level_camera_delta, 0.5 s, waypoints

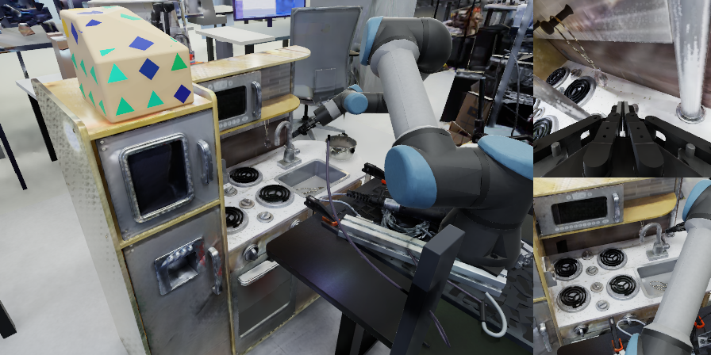R 118 602 1319, -83 55 -11, 16 42 89, 1. Camera 703, 0 52 85, 100 0 0

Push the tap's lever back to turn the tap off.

R588465466514496488545
